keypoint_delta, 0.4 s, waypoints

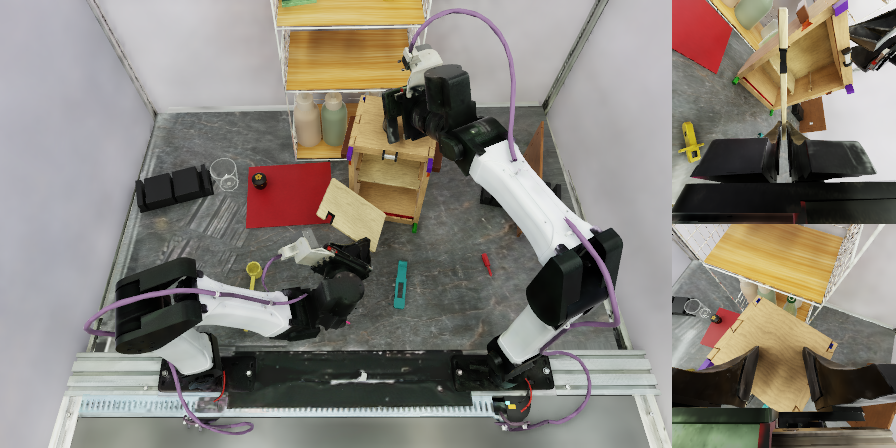R 116 666 629, -34 45 82, 92 0 39, 69. L 33 800 416, 18 14 97, 54 -84 2, 6. Camera 955, -2 87 50, 100 3 0

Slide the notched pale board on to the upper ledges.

R501507499495509493503509498 L553494503481470503492463507
